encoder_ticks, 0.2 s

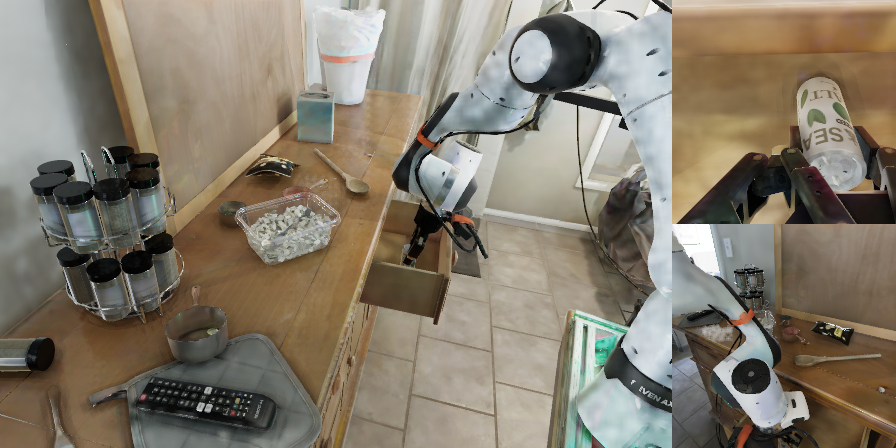R joints -33 46 -3 -113 50 163 -95, 482 -363 -184, 25 6 -97, -23 97 1, 41. Camera 235 601 516, 37 -76 -53, -88 -47 5
1669,2566,2012,760,2618,3900,963,41

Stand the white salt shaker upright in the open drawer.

1656,2571,2024,764,2628,3906,947,81
